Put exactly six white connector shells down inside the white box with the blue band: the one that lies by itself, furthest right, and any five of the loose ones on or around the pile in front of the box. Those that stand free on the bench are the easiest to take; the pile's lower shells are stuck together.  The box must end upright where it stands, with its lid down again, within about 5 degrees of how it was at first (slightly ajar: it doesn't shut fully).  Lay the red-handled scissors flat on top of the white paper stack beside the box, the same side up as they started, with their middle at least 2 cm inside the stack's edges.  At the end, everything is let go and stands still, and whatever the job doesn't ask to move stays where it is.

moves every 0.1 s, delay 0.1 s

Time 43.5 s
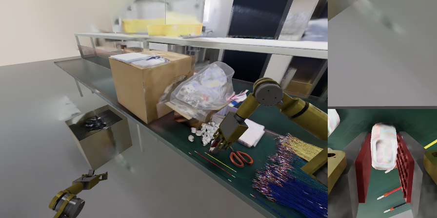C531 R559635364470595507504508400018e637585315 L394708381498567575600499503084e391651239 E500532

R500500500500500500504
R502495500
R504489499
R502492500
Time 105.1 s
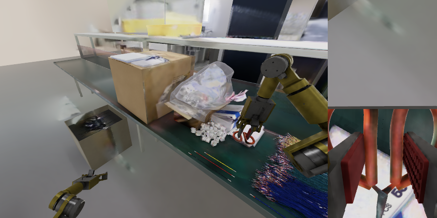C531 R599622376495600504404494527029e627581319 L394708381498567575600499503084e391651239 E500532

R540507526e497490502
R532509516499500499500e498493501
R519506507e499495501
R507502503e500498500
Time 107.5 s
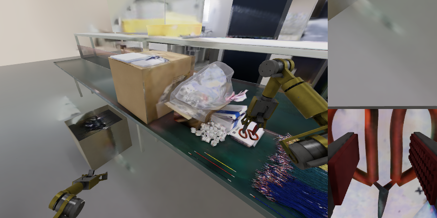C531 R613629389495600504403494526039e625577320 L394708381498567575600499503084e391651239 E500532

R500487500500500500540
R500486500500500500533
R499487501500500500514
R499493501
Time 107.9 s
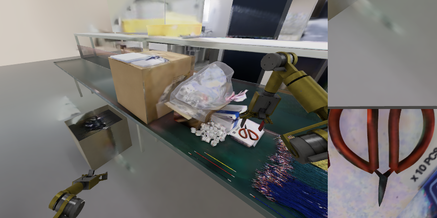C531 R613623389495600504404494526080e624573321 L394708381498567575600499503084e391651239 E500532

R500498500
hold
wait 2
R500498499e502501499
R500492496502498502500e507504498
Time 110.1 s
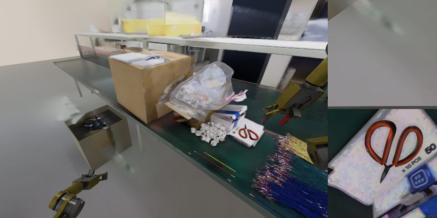C531 R621603373487597521401487502082e641579313 L394708381498567575600499503084e391651239 E500532

hold
hold
hold
hold
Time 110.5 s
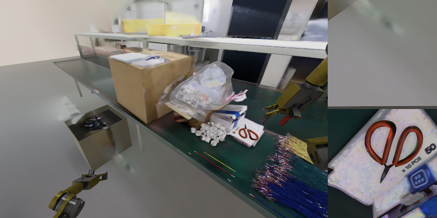C531 R621603373487597521401487502082e641579313 L394708381498567575600499503084e391651239 E500532

hold
hold
hold
hold
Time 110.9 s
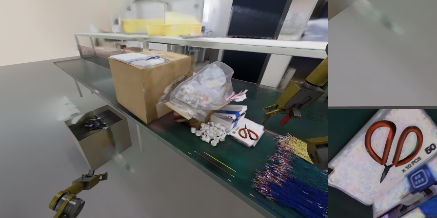C531 R621603373487597521401487502082e641579313 L394708381498567575600499503084e391651239 E500532

done
